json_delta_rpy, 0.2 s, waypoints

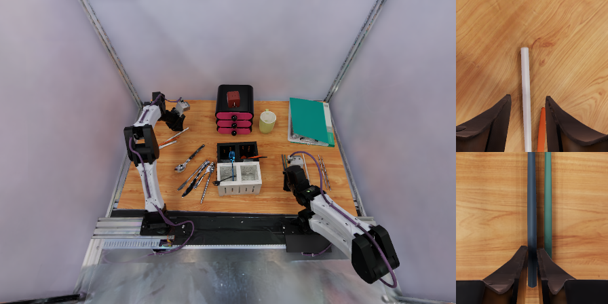R 207 -258 24, 72 0 -69, 0 -100 0, 7. L 521 288 52, 35 -49 -80, -81 -59 1, 30. Camera -183 6 943, 52 2 -86, 0 -100 -2

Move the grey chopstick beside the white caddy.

{"right": {"position": {"x": 0.2, "y": 0.1, "z": 0.1}, "rotation": {"roll": 0.0, "pitch": -0.1, "yaw": 0.0}, "grip": 0.00}, "left": {"position": {"x": -4.6, "y": -1.1, "z": -10.3}, "rotation": {"roll": 1.0, "pitch": 1.5, "yaw": -1.5}, "grip": 0.35}}
